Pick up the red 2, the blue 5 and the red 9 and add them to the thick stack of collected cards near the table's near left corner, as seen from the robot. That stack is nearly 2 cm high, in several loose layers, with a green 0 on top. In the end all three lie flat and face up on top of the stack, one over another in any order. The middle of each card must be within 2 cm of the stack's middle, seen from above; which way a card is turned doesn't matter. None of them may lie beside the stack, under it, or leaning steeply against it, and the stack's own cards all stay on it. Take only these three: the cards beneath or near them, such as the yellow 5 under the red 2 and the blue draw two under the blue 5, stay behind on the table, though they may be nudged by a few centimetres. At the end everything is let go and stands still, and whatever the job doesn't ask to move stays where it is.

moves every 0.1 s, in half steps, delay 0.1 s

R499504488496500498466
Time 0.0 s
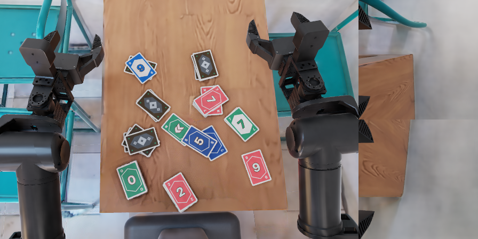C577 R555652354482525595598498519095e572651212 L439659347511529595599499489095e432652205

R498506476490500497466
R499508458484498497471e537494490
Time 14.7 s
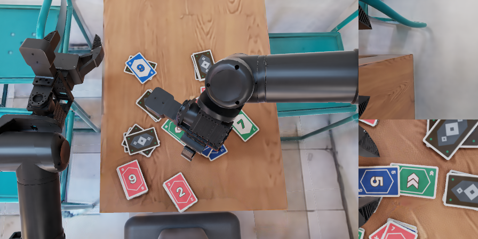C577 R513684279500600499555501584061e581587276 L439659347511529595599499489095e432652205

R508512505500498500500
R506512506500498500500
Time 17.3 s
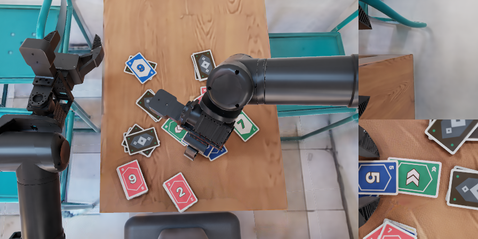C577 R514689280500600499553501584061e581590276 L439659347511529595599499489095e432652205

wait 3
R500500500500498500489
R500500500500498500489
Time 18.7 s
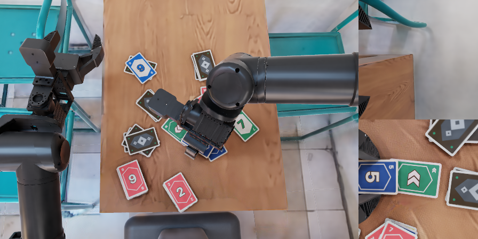C577 R514686279500600499553501585053e581588276 L439659347511529595599499489095e432652205

R500462506
R498472506
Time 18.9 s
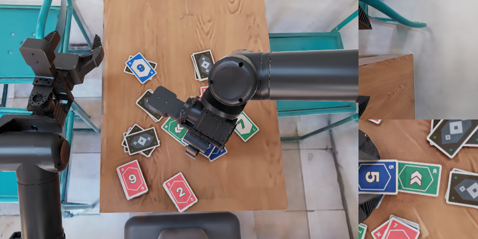C577 R514682279500600499553501585053e582586276 L439659347511529595599499489095e432652205

R500486502
R500494502
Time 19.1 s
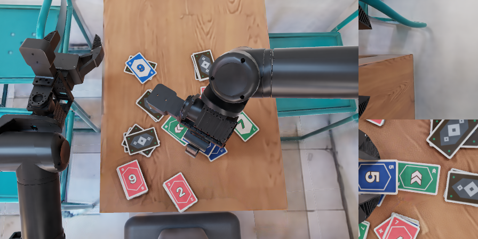C577 R514680280500600499553501585053e582585276 L439659347511529595599499489095e432652205

hold
hold
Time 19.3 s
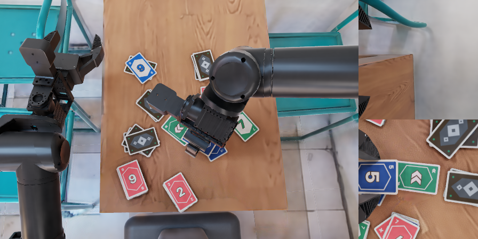C577 R514680280500600499553501585053e582585276 L439659347511529595599499489095e432652205

R490496497502504500500
R479494489502508500500
R466492478500512500500
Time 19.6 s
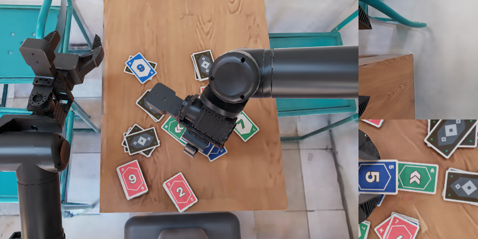C577 R513680279500600500555500583053e581585276 L439659347511529595599499489095e432652205

R458492475500516500500
R450492471500518500500
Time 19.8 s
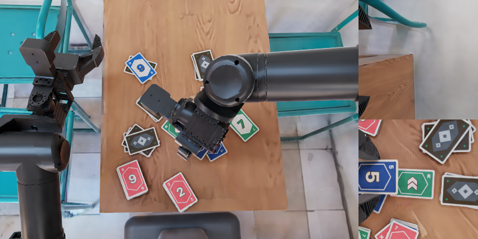C577 R509679277500600500560500580053e579585277 L439659347511529595599499489095e432652205

R448494467500520500500
R445498464500520500500
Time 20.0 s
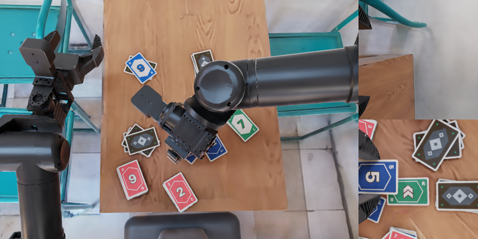C577 R503678274500600500566500575053e577585278 L439659347511529595599499489095e432652205

R445500462498520500500
R443500462498520500500
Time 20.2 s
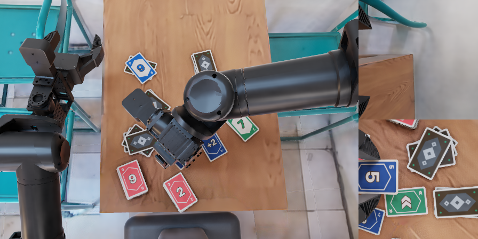C577 R498678271500600500572500569053e573587278 L439659347511529595599499489095e432652205

R444500466500520502500
R443500464500520502500
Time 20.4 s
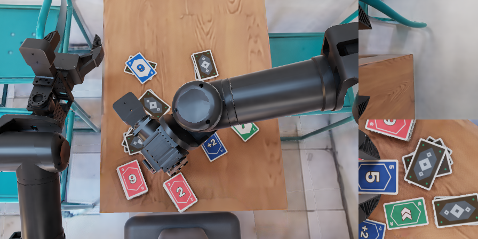C577 R492678268500600500578500563053e569589278 L439659347511529595599499489095e432652205

R443500462498520500500
R441500462498520500500
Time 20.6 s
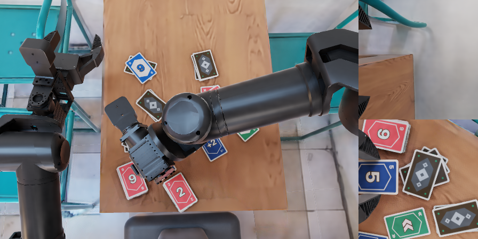C577 R486678264500600500582500557053e565592278 L439659347511529595599499489095e432652205

R446502465500520500500
R466502478500512500500
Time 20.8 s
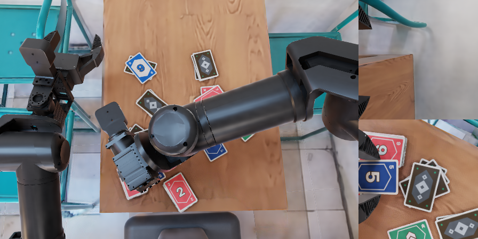C577 R480678261500600500587500550053e561594278 L439659347511529595599499489095e432652205

R473504482498510502500
R471506486500512500500
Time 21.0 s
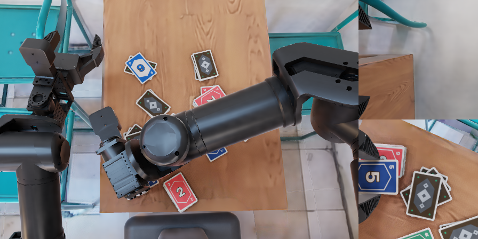C577 R477678259500600500589500546053e557596277 L439659347511529595599499489095e432652205

R471508482500510500500
R475506486500508500500
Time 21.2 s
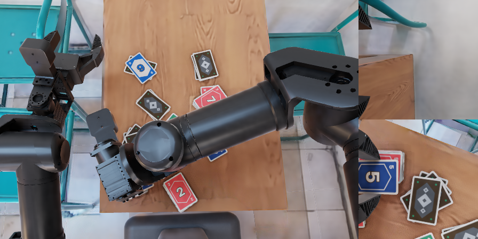C577 R474679257500600500591500542053e555598277 L439659347511529595599499489095e432652205

R485510491e482502497
R490512495500504500500
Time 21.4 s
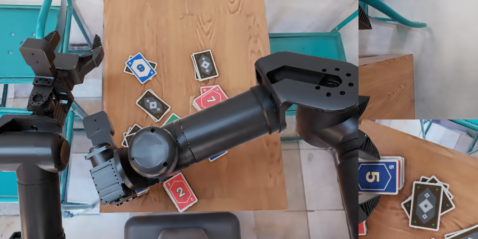C577 R472680256500600500592500540053e553599276 L439659347511529595599499489095e432652205

R494514496
R492514497
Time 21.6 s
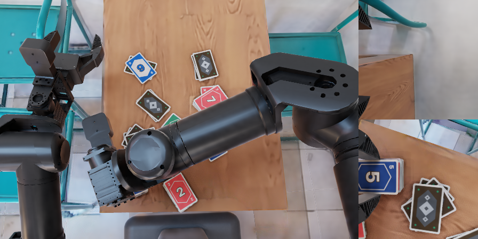C577 R471681255500600500592500539053e552599276 L439659347511529595599499489095e432652205

R494510496500502502500
R498510498
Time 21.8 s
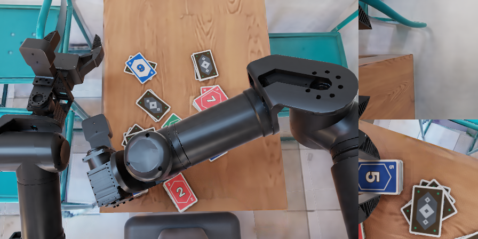C577 R471682255500600500592500538053e551600276 L439659347511529595599499489095e432652205

R500512496
R500510498
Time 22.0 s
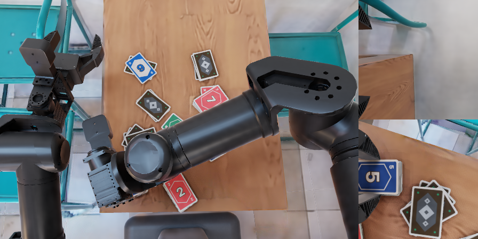C577 R470683255500600500593500538053e551600276 L439659347511529595599499489095e432652205

hold
hold
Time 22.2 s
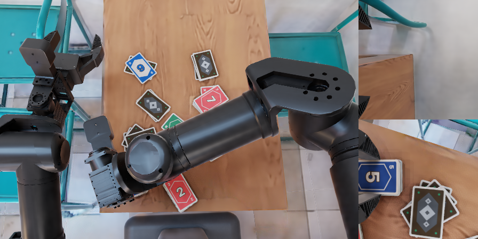C577 R471684255500600500593500538053e551601276 L439659347511529595599499489095e432652205

hold
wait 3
R500500500500500500509
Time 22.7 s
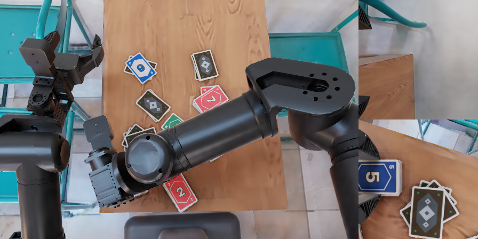C577 R470684255500600500593500538053e551601276 L439659347511529595599499489095e432652205

R500500500500500500509
R500500500500500500507
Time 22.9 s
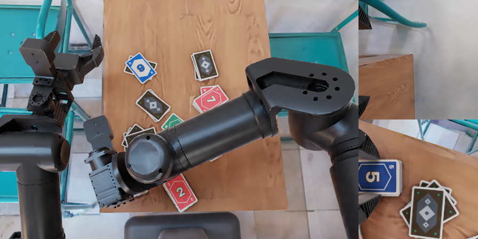C577 R470684255500600500593500538056e551601276 L439659347511529595599499489095e432652205

hold
hold
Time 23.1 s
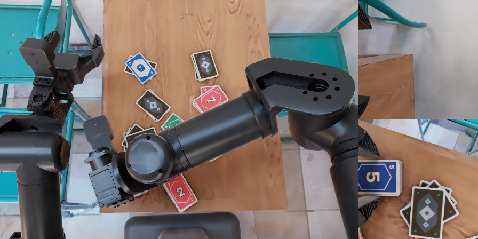C577 R470684255500600500593500538061e551601276 L439659347511529595599499489095e432652205

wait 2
R502488500
R504478500
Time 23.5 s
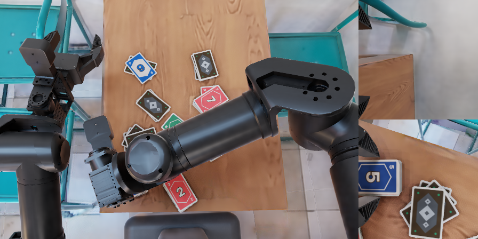C577 R471684255500600500593501538061e551601276 L439659347511529595599499489095e432652205

R522474497500496500500
R540478493500494500500
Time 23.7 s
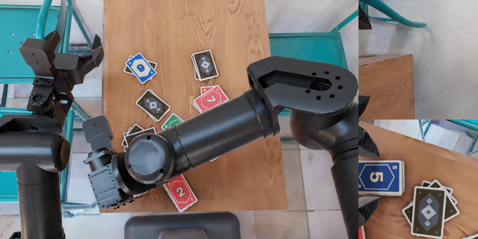C577 R471682254499600500592501538061e552600276 L439659347511529595599499489095e432652205

R553488488500492498500
R559496488500492498500
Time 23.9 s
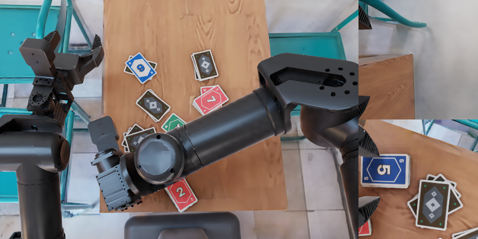C577 R476680253499600499591501541061e556599277 L439659347511529595599499489095e432652205

R563504488500492500500
R561506486500490500500
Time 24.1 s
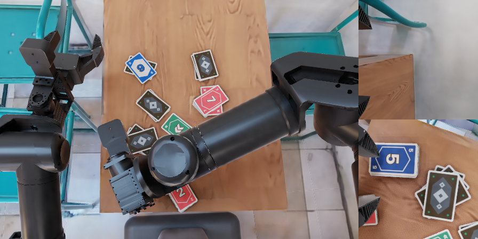C577 R482680252500600499590501543061e561598277 L439659347511529595599499489095e432652205

R561506484500490500500e542476503
R557504486500492500500e540472503
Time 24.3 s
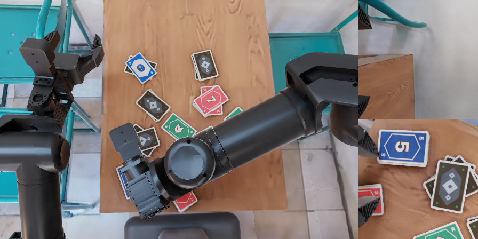C577 R488681250499600499589501546061e566597277 L439659347511529595599499489095e432652205

R538502496
R530506494502496500500
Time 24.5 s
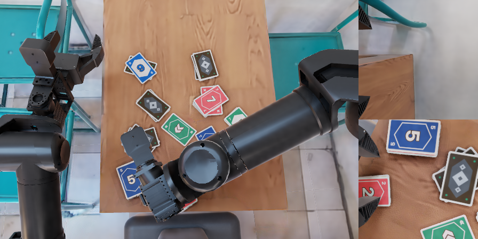C577 R493681249500600499588501548061e570594277 L439659347511529595599499489095e432652205

R532510494502494500500
R534512492
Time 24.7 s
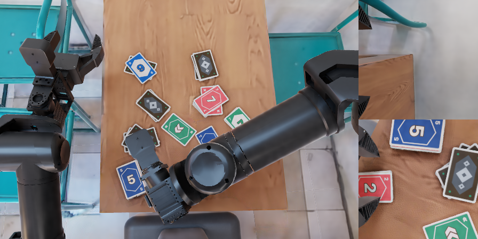C577 R496682249499600500587501550061e572594277 L439659347511529595599499489095e432652205

R524506494e512484501
R516508497500498500500e504484504
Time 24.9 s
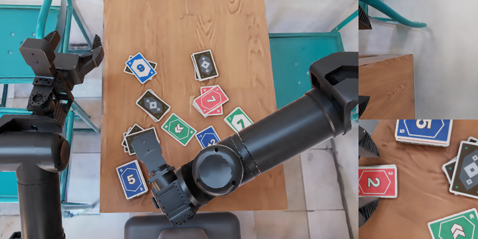C577 R499683248500600500586500551061e574594277 L439659347511529595599499489095e432652205

R512512499
R510514499
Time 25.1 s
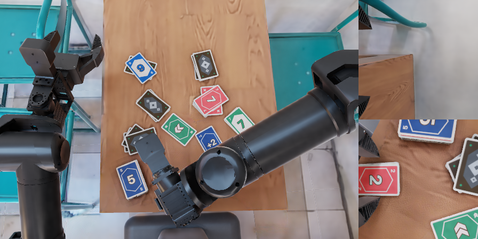C577 R500684247500600500586500552061e574592277 L439659347511529595599499489095e432652205

R508512499
R506508500
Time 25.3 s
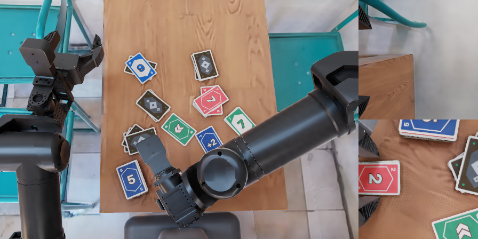C577 R501686247500600500585500552061e575593277 L439659347511529595599499489095e432652205

R504508500
R502510502
